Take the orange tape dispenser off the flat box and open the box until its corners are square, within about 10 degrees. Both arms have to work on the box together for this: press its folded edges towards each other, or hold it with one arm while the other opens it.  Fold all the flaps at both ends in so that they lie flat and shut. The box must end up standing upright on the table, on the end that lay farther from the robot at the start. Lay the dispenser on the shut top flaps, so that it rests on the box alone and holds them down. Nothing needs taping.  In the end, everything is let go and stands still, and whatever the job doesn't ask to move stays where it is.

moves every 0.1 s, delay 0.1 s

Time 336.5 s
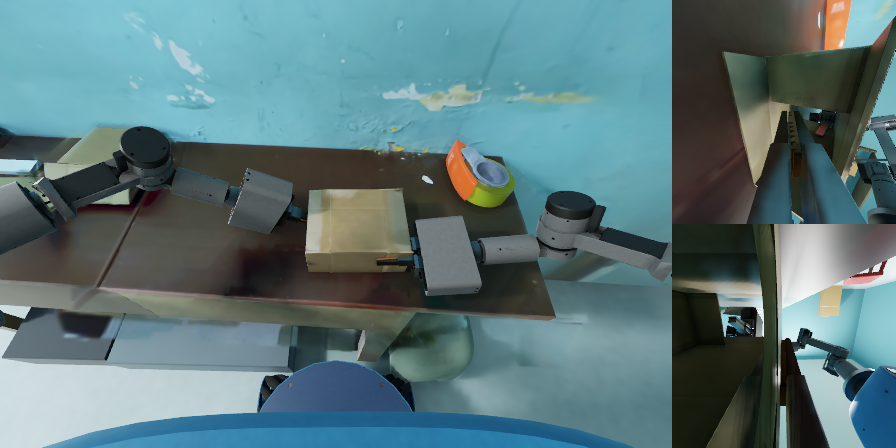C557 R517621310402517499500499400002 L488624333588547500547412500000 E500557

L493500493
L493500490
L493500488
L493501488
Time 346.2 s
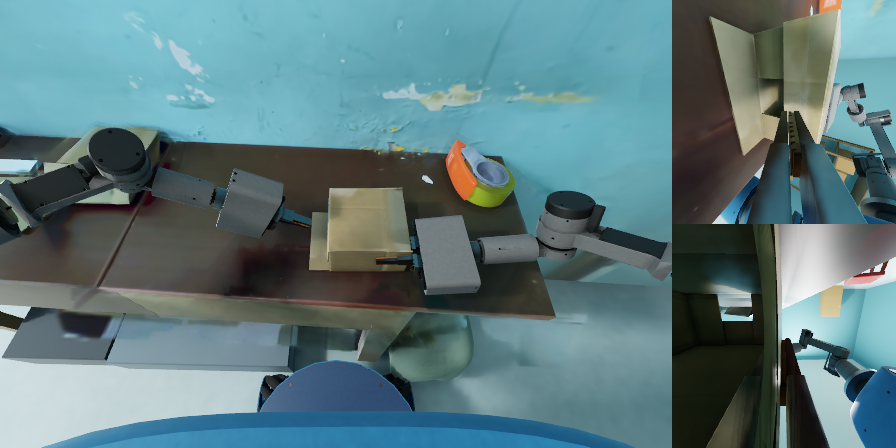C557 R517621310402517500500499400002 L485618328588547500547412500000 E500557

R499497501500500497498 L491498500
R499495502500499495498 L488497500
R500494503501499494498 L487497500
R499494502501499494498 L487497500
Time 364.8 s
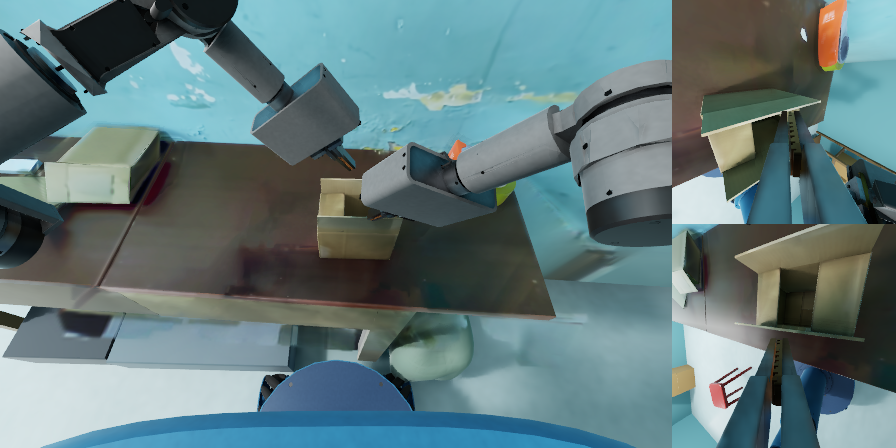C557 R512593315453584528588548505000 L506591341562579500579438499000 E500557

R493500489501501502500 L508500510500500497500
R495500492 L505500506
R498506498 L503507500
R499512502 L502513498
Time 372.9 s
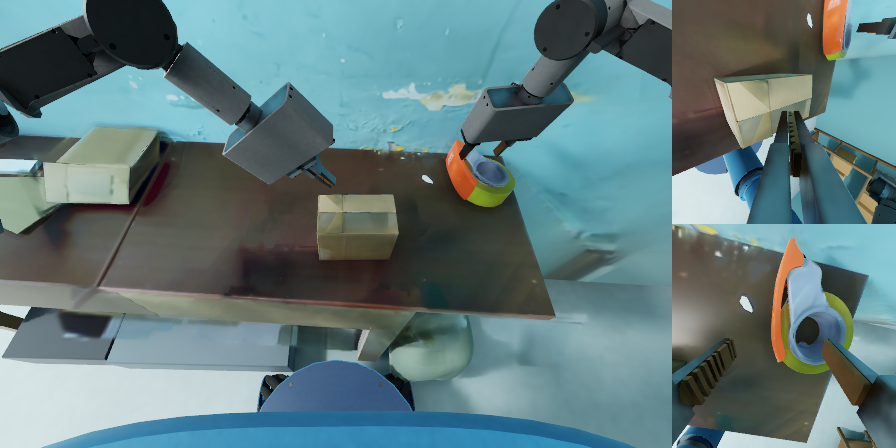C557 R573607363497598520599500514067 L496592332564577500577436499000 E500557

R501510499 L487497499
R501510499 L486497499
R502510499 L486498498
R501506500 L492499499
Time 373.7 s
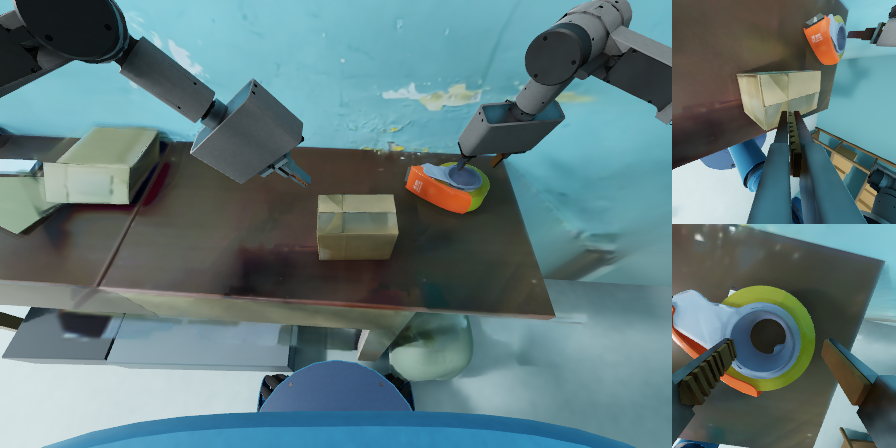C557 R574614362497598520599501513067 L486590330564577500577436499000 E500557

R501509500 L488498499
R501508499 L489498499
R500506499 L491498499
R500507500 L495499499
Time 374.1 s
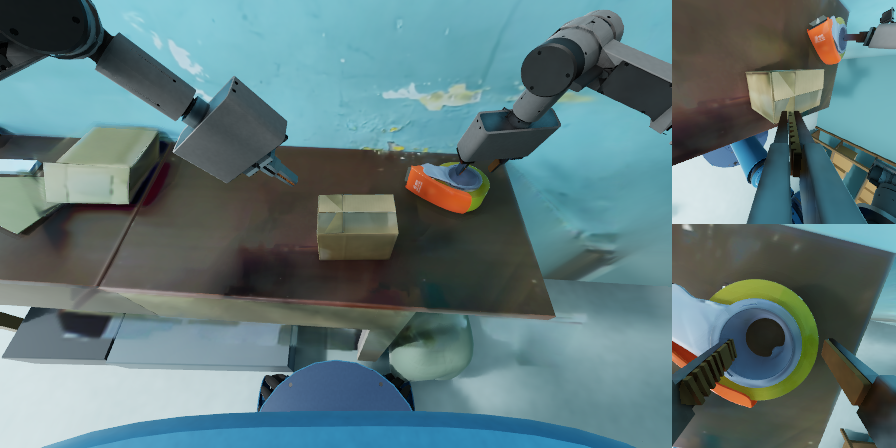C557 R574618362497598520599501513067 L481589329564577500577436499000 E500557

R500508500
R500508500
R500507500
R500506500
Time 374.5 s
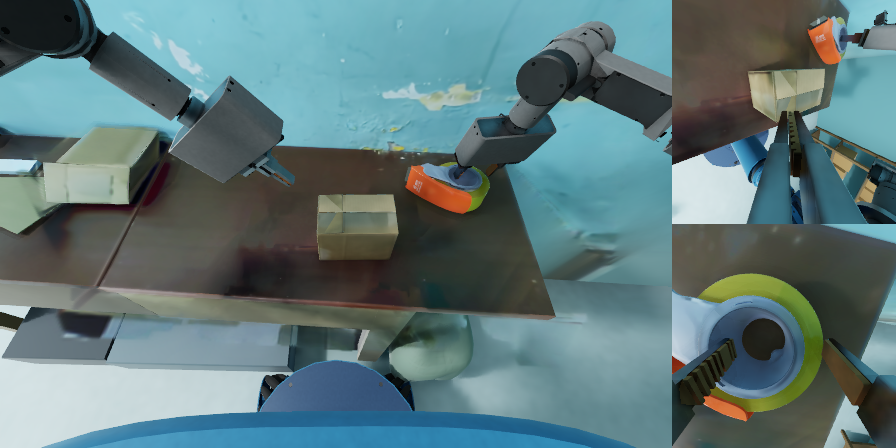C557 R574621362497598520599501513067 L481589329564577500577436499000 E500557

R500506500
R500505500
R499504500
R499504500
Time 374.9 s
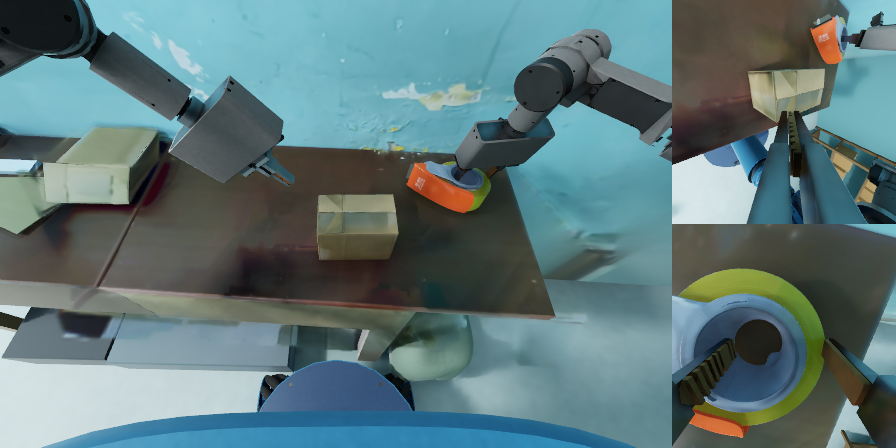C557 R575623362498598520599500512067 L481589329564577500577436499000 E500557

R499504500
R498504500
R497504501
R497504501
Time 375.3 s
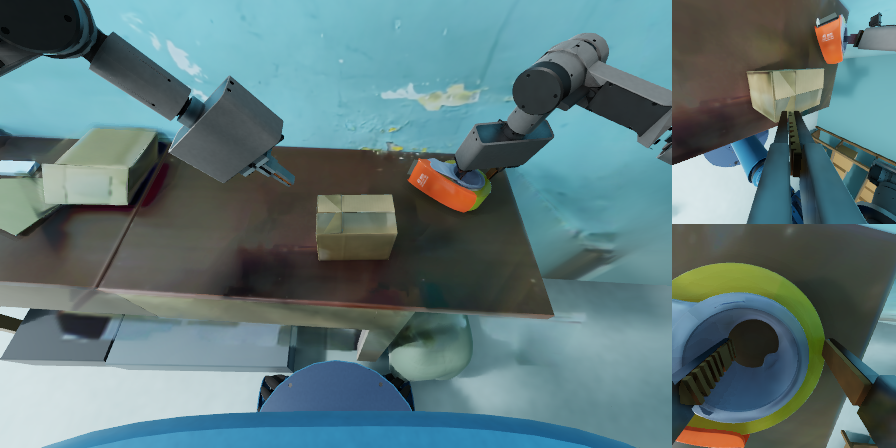C557 R576624363498598520599500512068 L481589329564577500577436499000 E500557

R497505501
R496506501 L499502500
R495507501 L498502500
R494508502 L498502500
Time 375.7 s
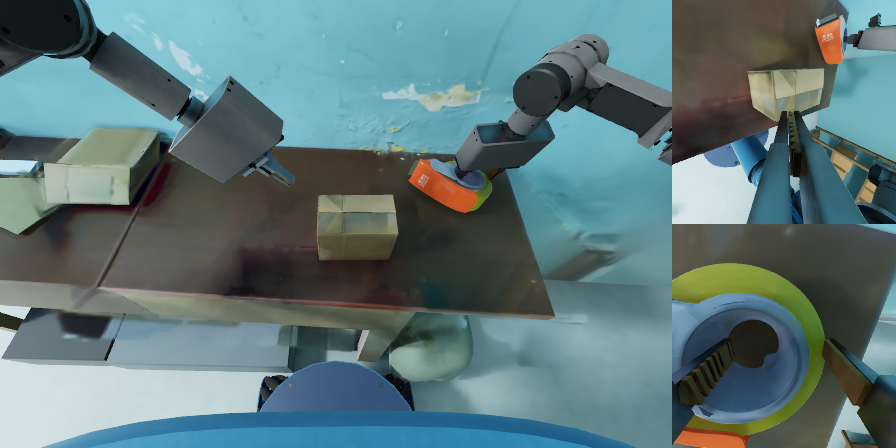C557 R576624363498598520599499511068 L480589329564577500577436499000 E500557

R494509502 L498502500
R494510502 L498501500
R493510502 L498501500
R494511502 L498502500
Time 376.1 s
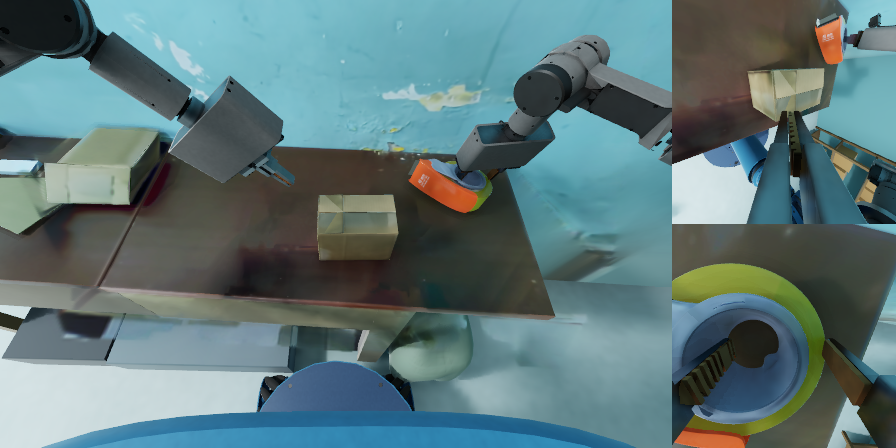C557 R580623361498598521599499510068 L484587329564577499577436498000 E500557

R494512502 L498502500
R495511502 L498502500
R496512501500500500460 L498502500
R497508500500500500460 L499502500 B501500506
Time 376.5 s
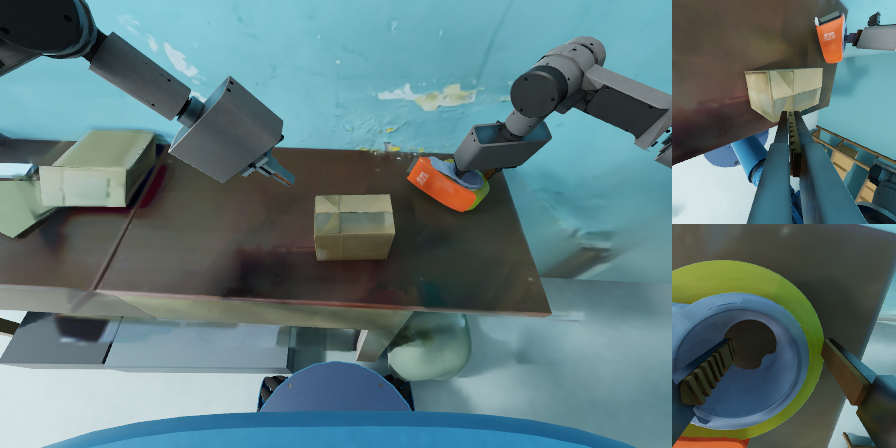C557 R579622362498598522599500511054 L484587329564577499577436498000 E500557

R500500500500500500460 L500500500 B500500500
R500500500500500500468 L500500500 B500500500
R498506500500499500489
R497507501500498500492 L499502500
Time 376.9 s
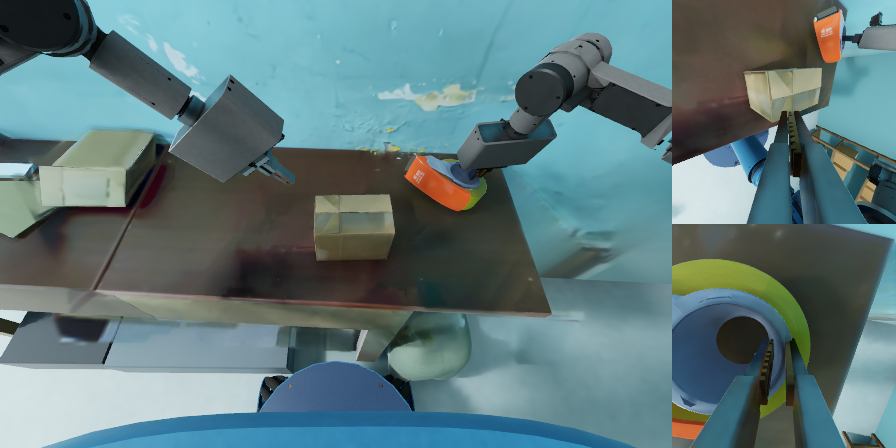C557 R580622362499598522599499511008 L484587329564577499577436498000 E500557

R497508501500498500492
R498506500500499500492
R499502500
R498509502
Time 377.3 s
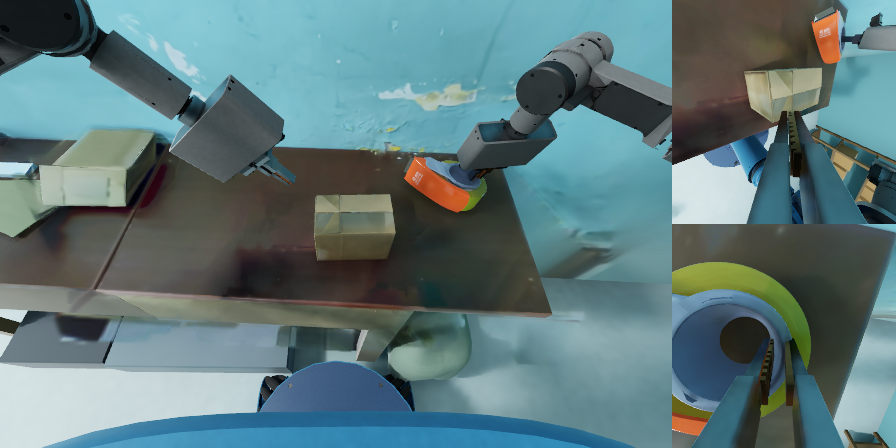C557 R576622363498598521599499511008 L481588329564577500577436498000 E500557

R499502501
R499507503
R500502501
R500506504501497500493
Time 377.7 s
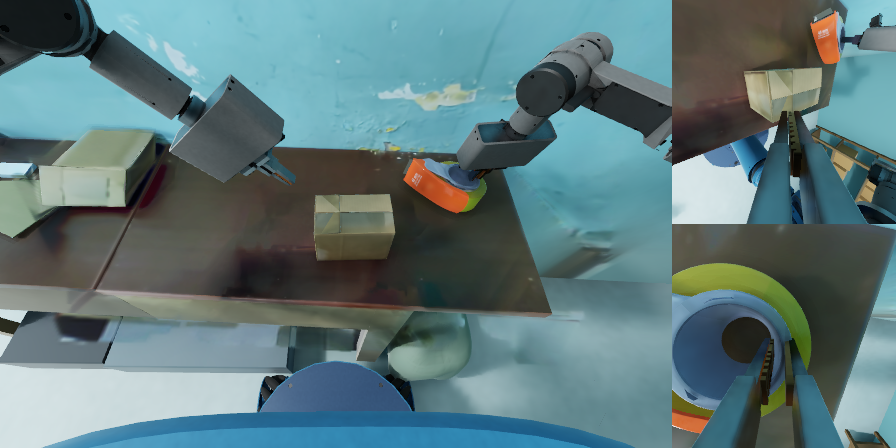C557 R576622362498598521599500510008 L481588329564577500577436498000 E500557

R501502502
R501506505
R501504503
R500503502
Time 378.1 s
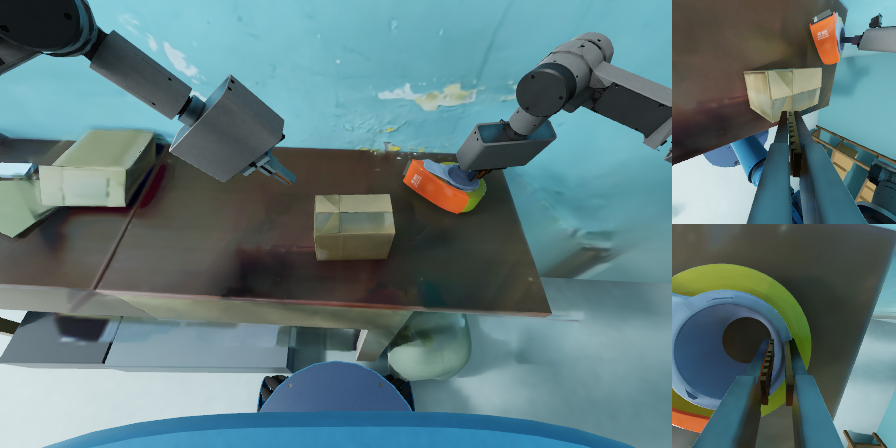C557 R575622361498598521599500511008 L481588329564577500577436498000 E500557

R504506508
R500502502
R504506510502498499493
R506504509
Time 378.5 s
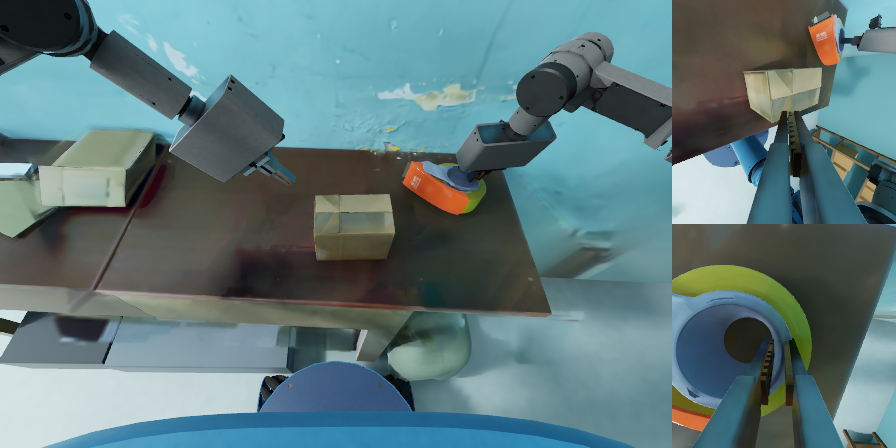C557 R579621360498598521599500511008 L484587329564577499577436498000 E500557

R500503502
R504506505
R501503502
R504506507
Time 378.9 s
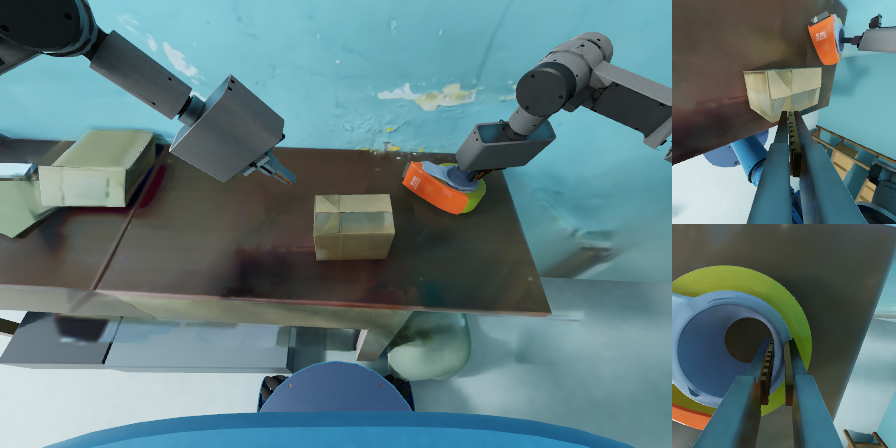C557 R579621360498598521599500511008 L484587329564577499577436498000 E500557

R503505504
R501503502
R506506509
R501503503
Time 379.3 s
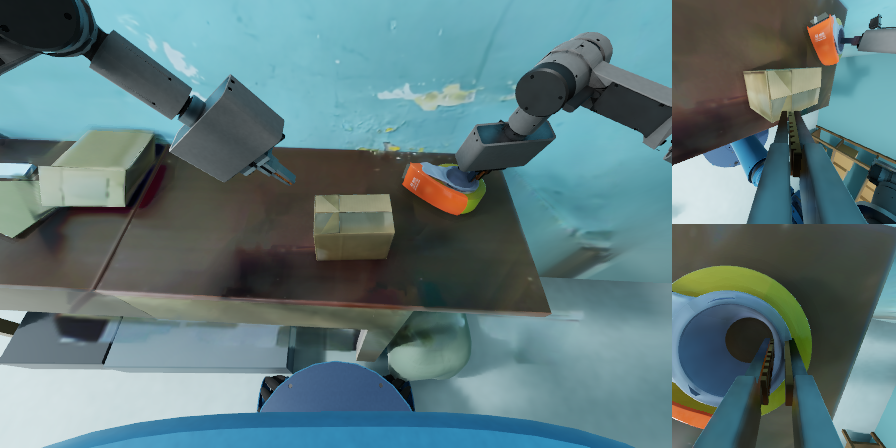C557 R579621360498598521599500512008 L484587329564577499577436497000 E500557

R504505507 L499502500
R501503503 L499502500
R501503502 L499502500
R504506508
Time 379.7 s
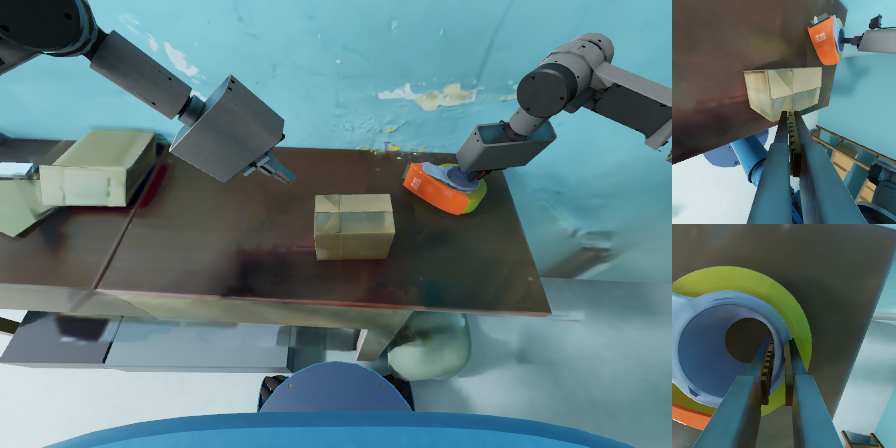C557 R579621360498598521599500512008 L484587329564577499577436498000 E500557

R504505508
R507505510
R506506513
R503503505
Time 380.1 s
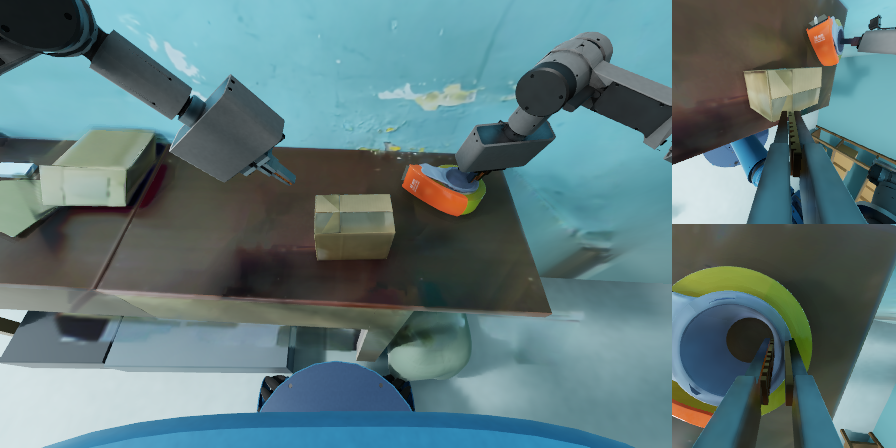C557 R578621359497598519599500512008 L484587329564577499577436497000 E500557

R509507515503501499493
R502503504
R508506513503501499493
R508505512503502499493
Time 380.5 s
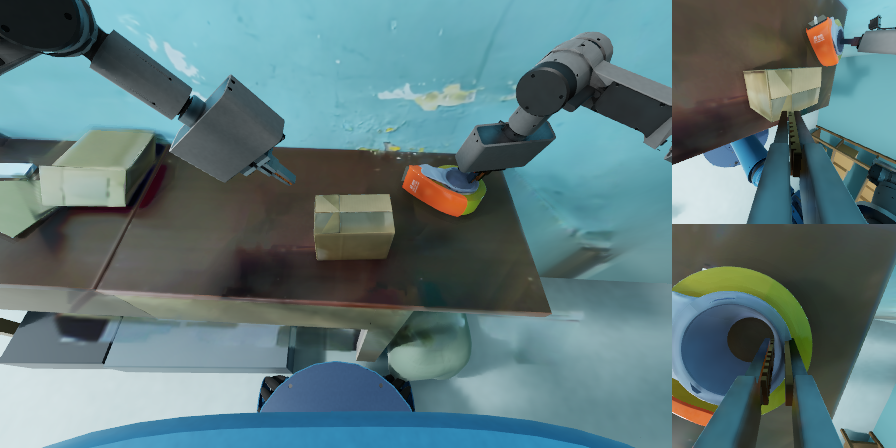C557 R578621359498598520599500513007 L484587329564577499577436497000 E500557

R509506513503502499493
R508507515504501500493
R507506518504502500493
R510508520505502499493
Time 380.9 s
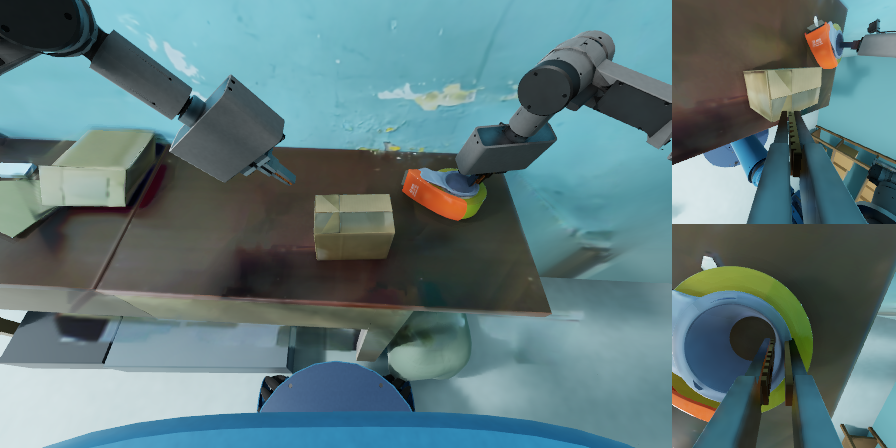C557 R578621358498598518599500512007 L484587329564577499577436497000 E500557

R502505508
R508508517504501499493
R502503505
R505506511
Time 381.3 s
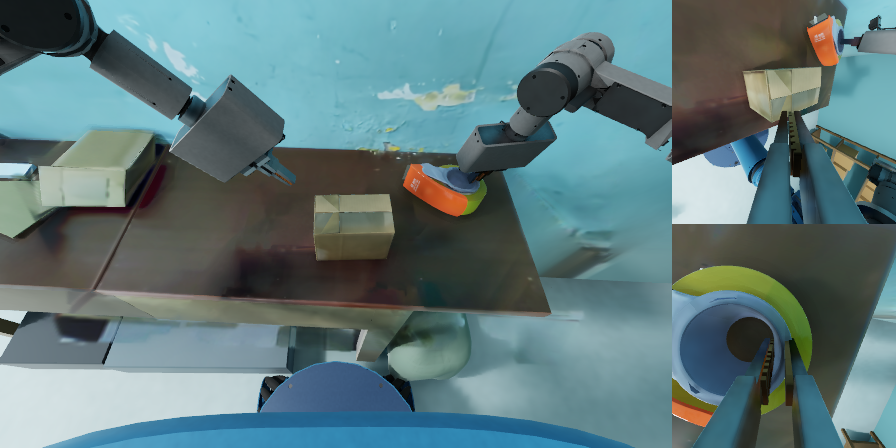C557 R579621359498598520599500512008 L484587329564577499577436497000 E500557

R506505511
R506507514503501500493
R500503504
R505507514503501500493
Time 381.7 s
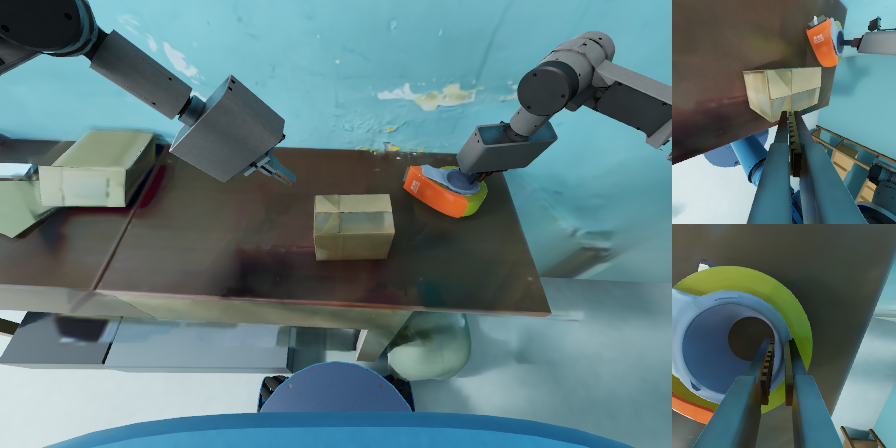C557 R579621359498598519599500512008 L484587329564577499577436497000 E500557

R505506512503501499493
R501504505
R504506513503501500493
R503506513503501500493
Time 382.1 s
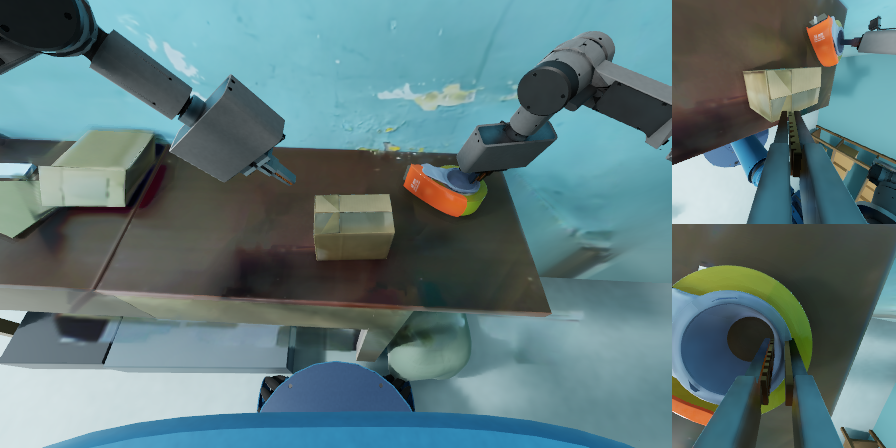C557 R579621359498598519599500512008 L484587329564577499577436497000 E500557

R501505509
R500503505
R505506514504501500493
R500505507
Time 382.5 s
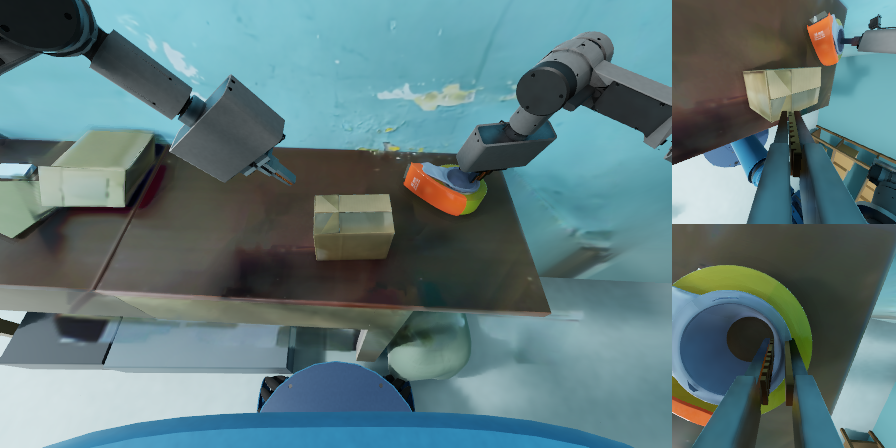C557 R579621359498598520599500512008 L484587329564577499577436497000 E500557

R502505508
R504507513503501500493
R500502504
R503507513503501500493
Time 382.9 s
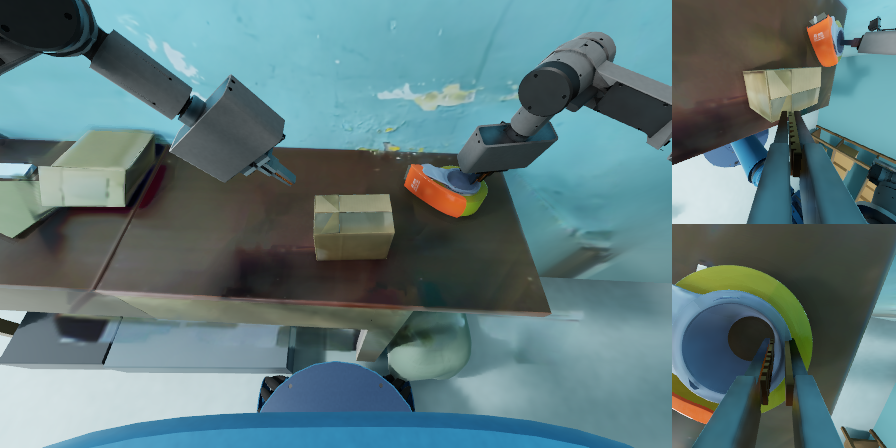C557 R579621358498598519599500512008 L484587329564577499577436497000 E500557

R504507516504500500493
R501503507
R503505511
R505504511
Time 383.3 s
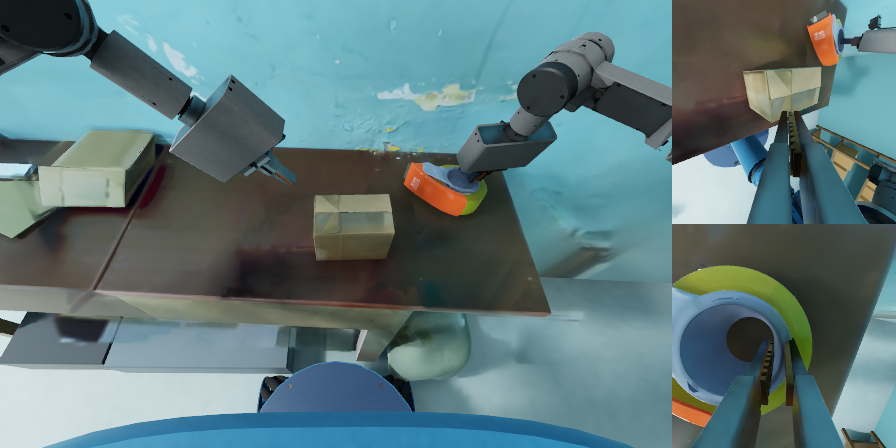C557 R579621359498598520599500512008 L484587329564577499577436497000 E500557

R500503505
R503505510
R500503504
R504505511
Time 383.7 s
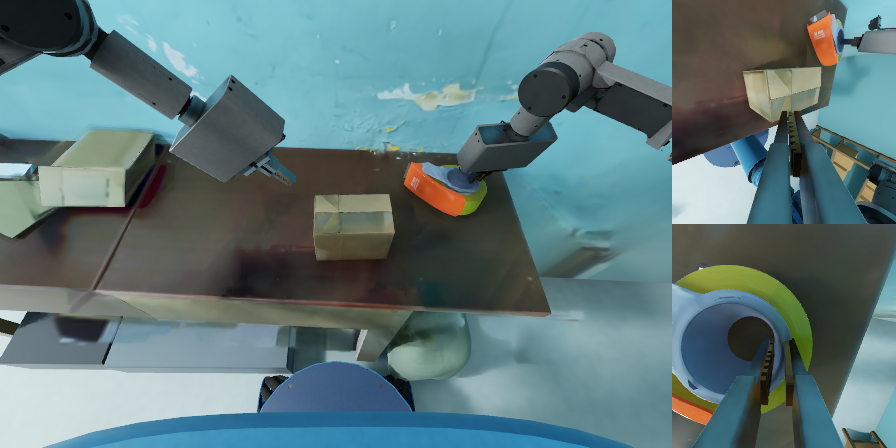C557 R579621359498598520599500512008 L484587329564577499577436497000 E500557

R505504511
R500503504
R504506512503500499493
R500503504
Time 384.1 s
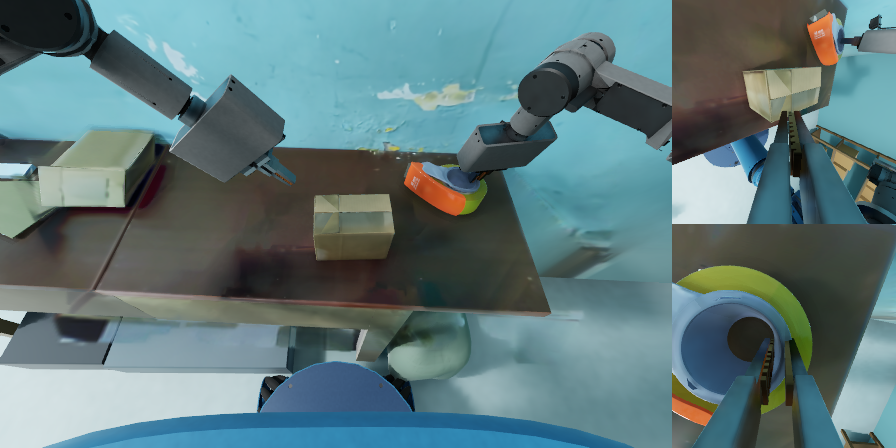C557 R579621359498598520599500512008 L484587329564577499577436497000 E500557

R501505508
R501504505
R501504506
R504505510
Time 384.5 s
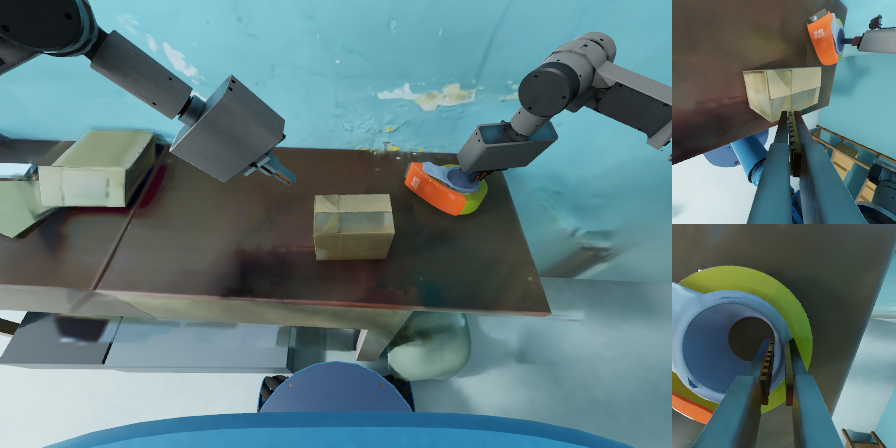C557 R579621359498598520599500512008 L484587329564577499577436497000 E500557

R500503504
R500504507
R503505508
R501502504501500500532
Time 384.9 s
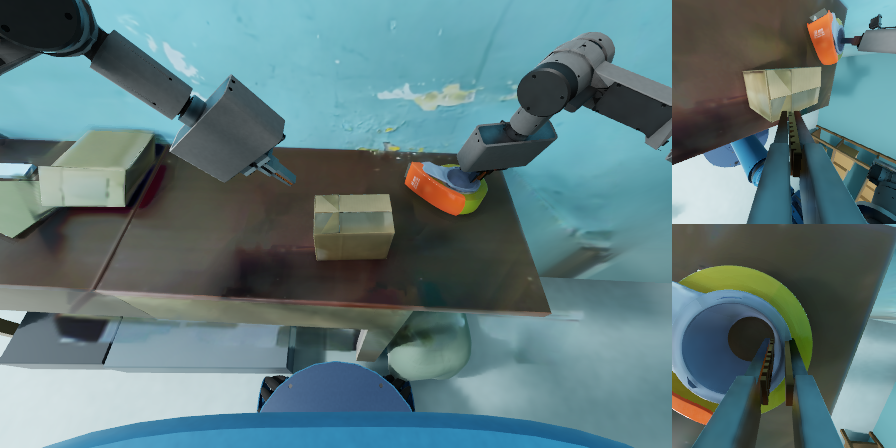C557 R579621360498598520599499512008 L485587329564577499577436497000 E500557

R500500500500500500532 B500500500
R500500500500500500514
R501502504
R500502502
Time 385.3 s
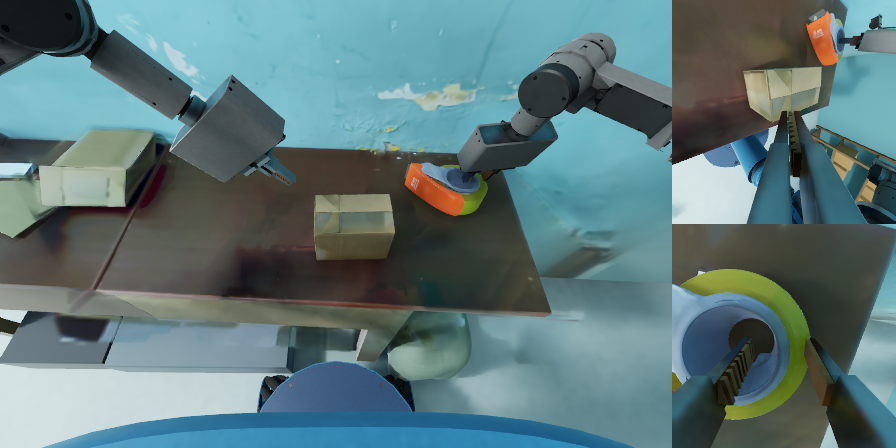C557 R580621360498598521599499512039 L484587329564577499577436497000 E500557

hold
hold
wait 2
R500497500
R500492500
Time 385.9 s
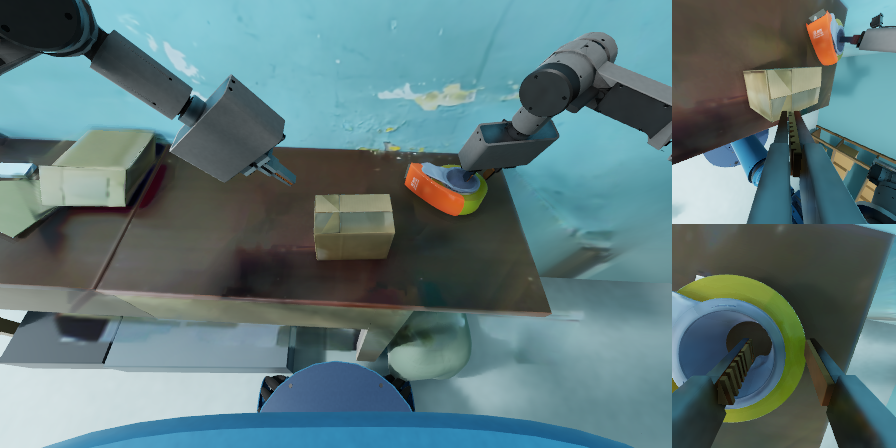C557 R580621360498598522599499511039 L484587329564577499577436497000 E500557

R500490500
R499489500
R499489500500500500514
R499488500500500500514
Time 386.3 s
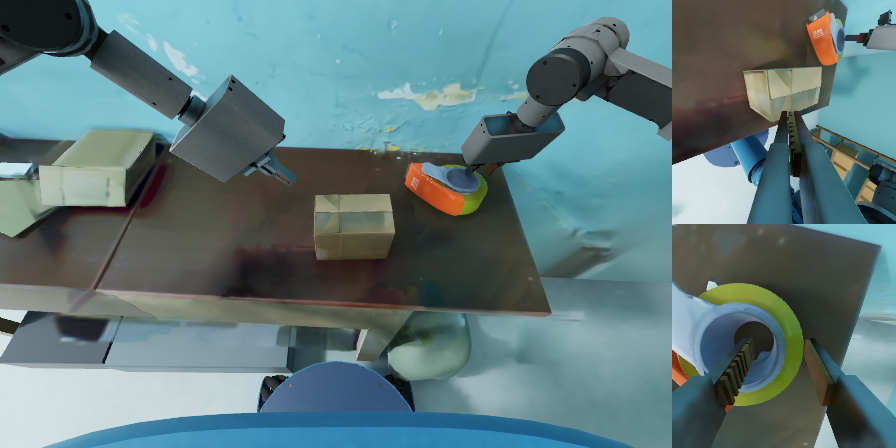C557 R580616361498598522599500511045 L484587329564577499577436497000 E500557

R500488500
R500491500
R499491501500500500514
R499489501500500500514
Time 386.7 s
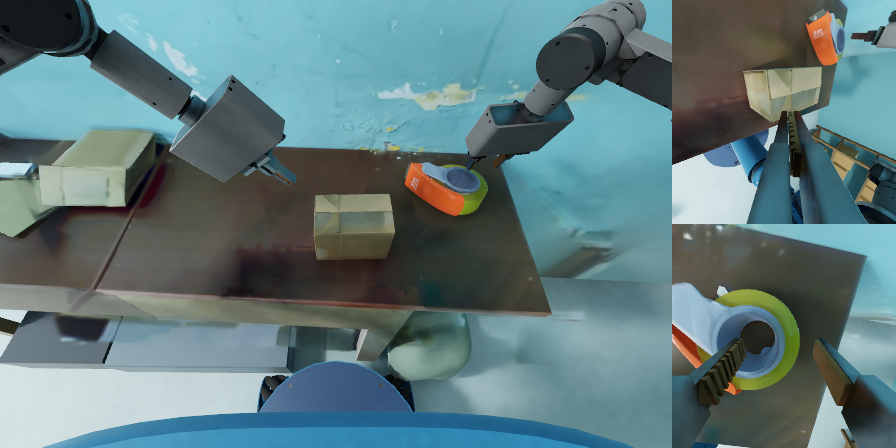C557 R580611361498597522599500511059 L484587329564577499577436497000 E500557

R499488500
R499491500
R500497500
hold
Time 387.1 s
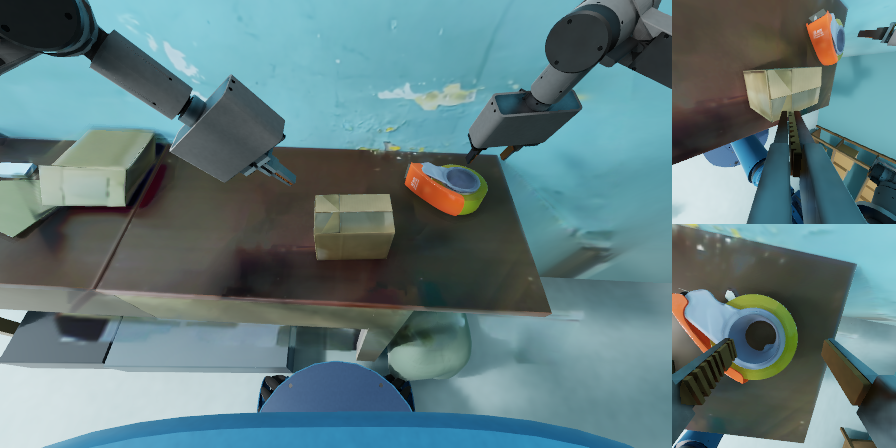C557 R580607361498597522599500511067 L484587329564577499577436497000 E500557

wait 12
R499502500499501501500
R498502500499504501500
R497501500499506501500
R497501499499508503500
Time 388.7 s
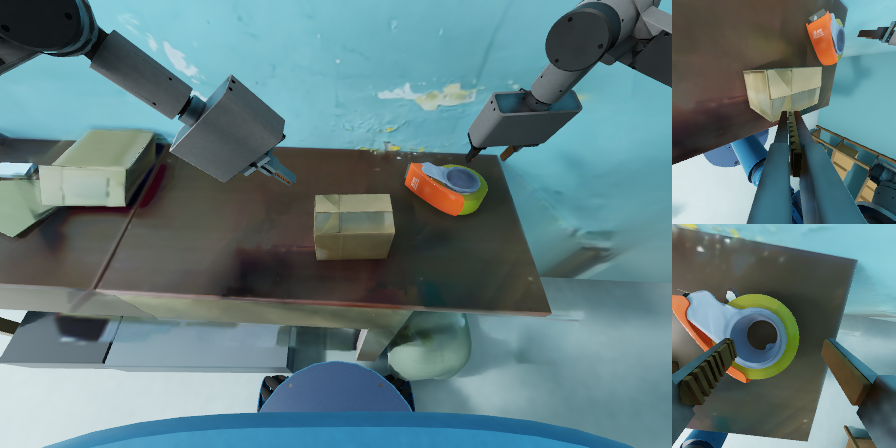C557 R579607360498598522600501507067 L484587329564577499577436497000 E500557

R497502499500510503500
R497502499499512503500
R497502498499513504500
R496502498499514504500
